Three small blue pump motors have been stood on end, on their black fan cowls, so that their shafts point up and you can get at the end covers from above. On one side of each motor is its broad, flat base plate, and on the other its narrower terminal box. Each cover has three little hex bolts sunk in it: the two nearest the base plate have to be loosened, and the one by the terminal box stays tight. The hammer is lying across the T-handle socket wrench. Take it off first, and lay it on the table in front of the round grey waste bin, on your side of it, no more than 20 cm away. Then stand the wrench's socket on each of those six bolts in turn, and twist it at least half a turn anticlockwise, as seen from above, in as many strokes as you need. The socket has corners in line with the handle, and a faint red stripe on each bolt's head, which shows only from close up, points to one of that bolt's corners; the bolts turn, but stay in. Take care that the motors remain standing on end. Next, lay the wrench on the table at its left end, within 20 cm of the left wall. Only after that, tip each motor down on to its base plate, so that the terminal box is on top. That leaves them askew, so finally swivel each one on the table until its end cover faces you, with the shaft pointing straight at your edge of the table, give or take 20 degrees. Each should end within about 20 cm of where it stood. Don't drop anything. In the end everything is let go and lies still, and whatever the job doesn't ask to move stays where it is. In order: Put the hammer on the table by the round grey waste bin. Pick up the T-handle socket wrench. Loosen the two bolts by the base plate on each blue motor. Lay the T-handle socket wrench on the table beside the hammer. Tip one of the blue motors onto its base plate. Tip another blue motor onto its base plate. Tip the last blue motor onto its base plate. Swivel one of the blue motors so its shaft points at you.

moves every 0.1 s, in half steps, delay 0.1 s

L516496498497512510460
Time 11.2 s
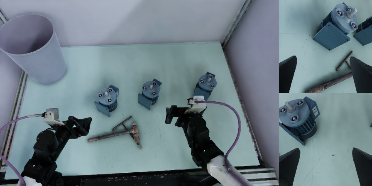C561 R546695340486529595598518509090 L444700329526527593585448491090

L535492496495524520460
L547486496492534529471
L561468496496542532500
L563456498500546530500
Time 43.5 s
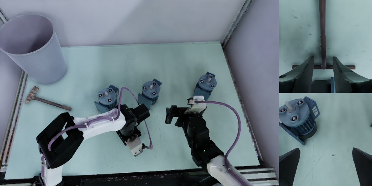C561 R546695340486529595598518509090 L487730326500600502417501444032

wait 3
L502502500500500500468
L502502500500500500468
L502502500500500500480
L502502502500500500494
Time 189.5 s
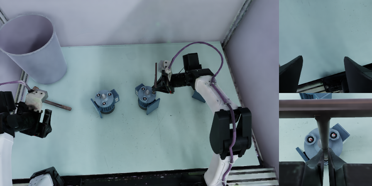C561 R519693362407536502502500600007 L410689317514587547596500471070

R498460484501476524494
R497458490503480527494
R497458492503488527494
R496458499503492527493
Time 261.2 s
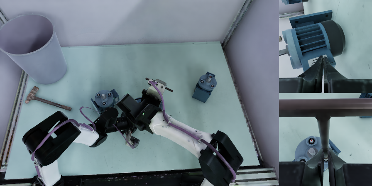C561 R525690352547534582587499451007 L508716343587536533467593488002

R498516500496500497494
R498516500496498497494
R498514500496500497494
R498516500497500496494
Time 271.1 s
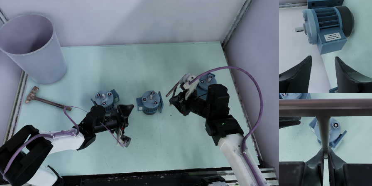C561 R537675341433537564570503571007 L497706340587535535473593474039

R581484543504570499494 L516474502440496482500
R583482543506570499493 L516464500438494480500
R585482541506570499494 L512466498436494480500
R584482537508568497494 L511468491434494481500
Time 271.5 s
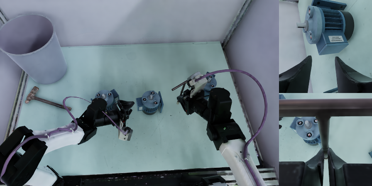C561 R546675345454539579587503550007 L499701343588536532483585451039

R584480537508568497493 L509468489434494481500
R584478535510568497493 L508462485434494481500
R582476533510570499494 L506458483436494482500
R580474533510568499494 L505454478436494483500
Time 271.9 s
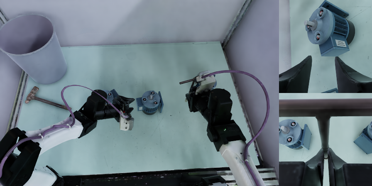C561 R555676348477541588597501525007 L500696344589536528494570429039

R581472531510568499494 L503452476436494483500
R582472533512570498494 L501450474434494483500
R584468533512570498494 L500450470434494483500
R582462535514570498493 L498446467434494483500
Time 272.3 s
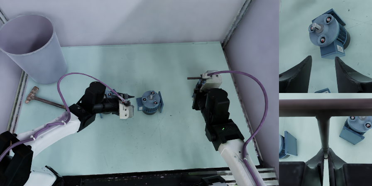C561 R564678350501543590600499499007 L500689344590536525504550413039

R584450535516570498494 L497444463434496483500
R584444535518570498494 L495438461434496483500
R582444533519570496494 L495436459434496483500
R583454527517570496493 L494434455433494485500
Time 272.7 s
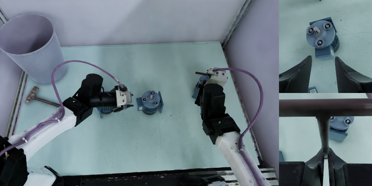C561 R573678354525542587596498473007 L499682342591536521512524404039

R584462523515572496494 L492432453433494485500
R582468519513568496494 L490434450437496486500
R577472514513564496494 L490438452443498487500
R570476507511556495493 L492446455449500489500
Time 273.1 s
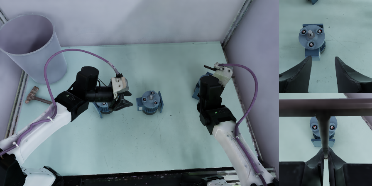C561 R580678358546541579587498450007 L497673338592535518519498402039

R564478504511552495493 L493454459457500490500
R560478502511546495493 L495460463463502491500
R556478501511542493493 L496464467469502492500
R551478499509538493494 L496462469475504493500
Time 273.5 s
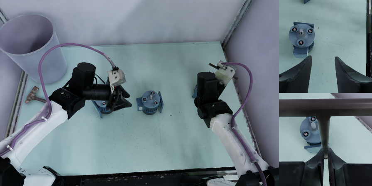C561 R585680359557541571579498438007 L496669335592536515523481404039

R548476500509536493493 L497460473479504493500
R548476500509534493494 L495460473481504491500
R548476500509532493494 L495462473481504491500
R543474498507528491494 L497468475485506492500
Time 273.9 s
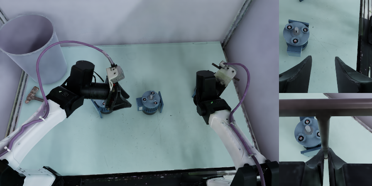C561 R588682359562541567573499432007 L496667334592536514524473407039

R536470499507524491493 L499472480489506492500
R533466498507522491494 L500474482495508493500
R531466498507520491494 L500476484497508494500
R529466498507520491493 L500476484497508496500
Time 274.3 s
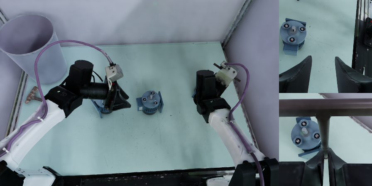C561 R588682359564540565572499430007 L496666333593536513525470408039

R529470496505518493493 L500476486497508496500
R527472495505516493493 L502478488499506496500
R523482493503514494493 L501488490499504496500
R515492492501510494493 L501498494
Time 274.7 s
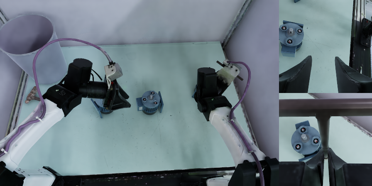C561 R591679360569537562567500426007 L496663332594534510521469407039

R507498495499506496493 L501502496
L500506500
L500506502
L500506502
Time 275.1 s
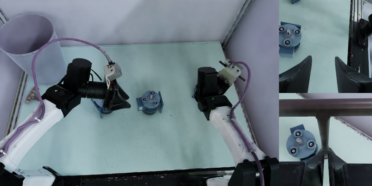C561 R593678359572536560565498424007 L496662331594533509520468407039

R496500501 L500508502
R496500501 L500506502
R496500501 L500506502
R496500501 L500506502
R496500501 L500506502
R496500501 L500506502
L500506502
L500506502
L500506502
L500504502
hold
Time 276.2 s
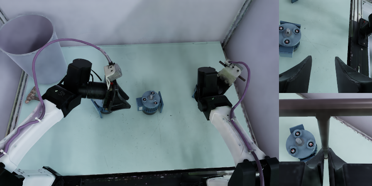C561 R593678359572536560565498424007 L496663331594533509521467408039

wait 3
R486496528504494501493
R474492557508490501494
R465486582512488502494
R466488574510488501493
